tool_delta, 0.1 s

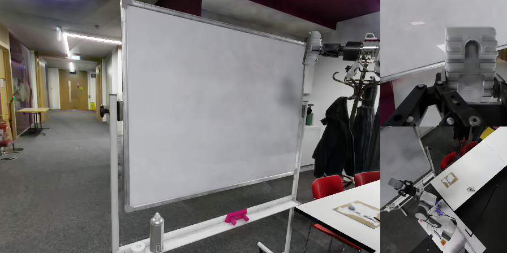R 539 -222 964, -81 -11 58, -58 -6 -81, 56. Camera 659, 1 15 99, 100 -4 0

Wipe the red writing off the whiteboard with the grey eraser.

R507519487495500498460
